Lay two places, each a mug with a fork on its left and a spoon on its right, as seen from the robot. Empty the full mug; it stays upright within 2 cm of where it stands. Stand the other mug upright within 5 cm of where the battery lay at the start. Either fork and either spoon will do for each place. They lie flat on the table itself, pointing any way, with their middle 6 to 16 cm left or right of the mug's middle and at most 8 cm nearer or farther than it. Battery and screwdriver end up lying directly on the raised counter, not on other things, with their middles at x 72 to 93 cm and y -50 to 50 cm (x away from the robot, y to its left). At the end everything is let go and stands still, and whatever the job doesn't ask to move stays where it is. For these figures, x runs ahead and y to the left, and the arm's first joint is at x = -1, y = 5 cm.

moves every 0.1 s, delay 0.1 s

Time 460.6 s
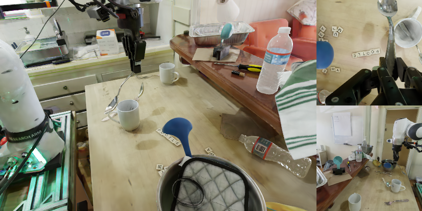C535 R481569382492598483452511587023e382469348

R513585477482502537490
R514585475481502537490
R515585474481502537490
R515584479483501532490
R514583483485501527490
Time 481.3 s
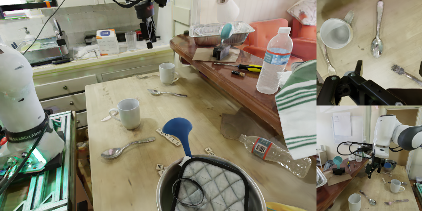C535 R491568453515599495484497401088e402465375

R497499501
R499499501
hold
hold
hold
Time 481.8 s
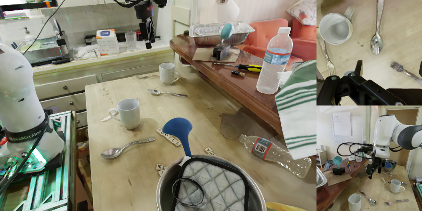C535 R490568453514599495486497401088e402465375

hold
hold
hold
hold
hold
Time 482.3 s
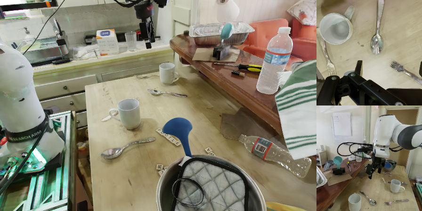C535 R490568453514599495486497401088e402465375

hold
hold
hold
hold
hold
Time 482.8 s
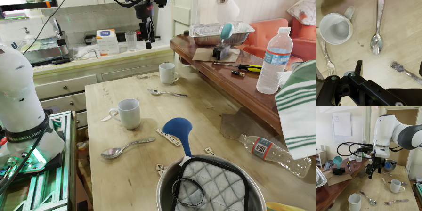C535 R490568453514599495486497401088e402465375

hold
hold
hold
hold
hold
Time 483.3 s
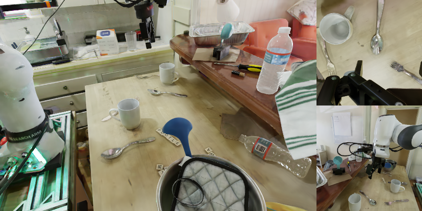C535 R490568453514599495486497401088e402465375

done
